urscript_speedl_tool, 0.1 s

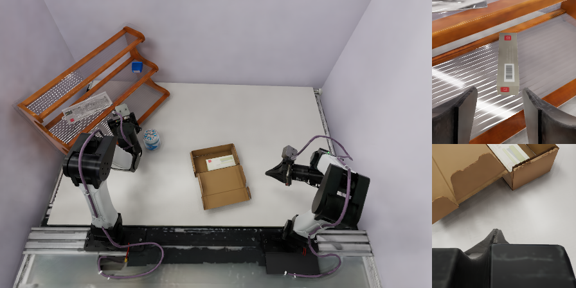R 238 883 417, -91 29 30, 31 0 95, 0. L -342 880 635, -45 9 89, 89 1 45, 50. Camera 969, 4 85 52, 100 -5 0

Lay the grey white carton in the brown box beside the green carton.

speedl(in_tool([0.000, 0.000, 0.000, 0.00, 0.00, 0.00]), a=5) # right
rq_move(255) # right
speedl(in_tool([-0.047, 0.029, 0.065, 0.00, 0.00, 0.00]), a=5) # left
rq_move(107) # left
